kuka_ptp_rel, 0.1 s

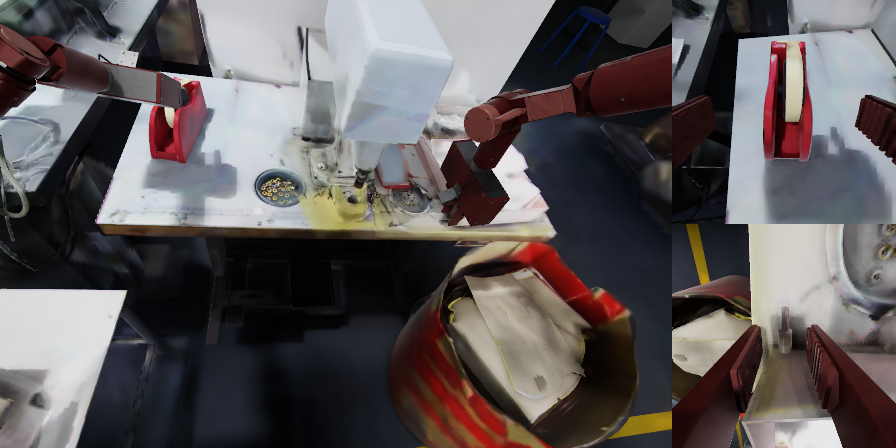R joints 63 86 -79 -72 -28 -45 111, 693 -480 31, 0 -13 -99, 100 0 0, 29. L joints 121 -91 -106 -66 -34 7 -131, 922 142 162, 74 -17 -65, -22 -97 0, 92. Base. Head -17 55. Camera 327 -13 568, 54 -27 -80, -21 -96 19

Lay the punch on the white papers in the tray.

R: PTP_REL {A1 -0.52, A2 0.11, A3 -0.22, A4 0.22, A5 -0.21, A6 0.26, A7 0.24}
R: GRIP(27.9)
L: PTP_REL {A1 -1.24, A2 0.42, A3 -0.29, A4 -1.59, A5 0.30, A6 0.46, A7 -0.13}
L: GRIP(92.0)
